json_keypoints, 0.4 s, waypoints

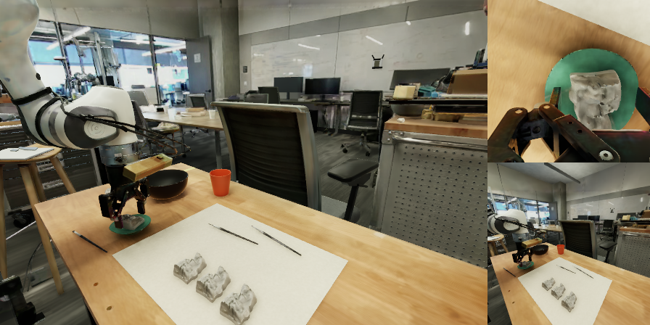R 461 159 38, -1 0 -100, -93 -36 1, 72. Camera 240 -468 387, 70 64 -31, 67 -74 -2
{"arm": {"points": [462.3, 159.2, 158.3, 503.9, 176.0, 37.7, 417.7, 142.4, 38.9]}}

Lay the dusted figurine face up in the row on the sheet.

{"arm": {"points": [464.2, 160.8, 153.4, 499.7, 174.6, 33.2, 427.9, 146.2, 33.6]}}
